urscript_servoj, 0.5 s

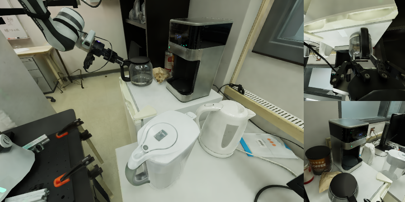R joints 19 24 31 -124 -89 118 137, 517 336 157, 76 -32 -57, 38 93 -1, 60. Camera 294 -375 414, 41 68 -61, 85 -53 -2
servoj([0.3301, 0.4163, 0.5376, -2.1632, -1.5609, 2.0661, 2.3955])
rq_move(82)

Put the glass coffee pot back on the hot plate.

servoj([0.3675, 0.4537, 0.5079, -2.1403, -1.5647, 2.0651, 2.4185])
rq_move(81)
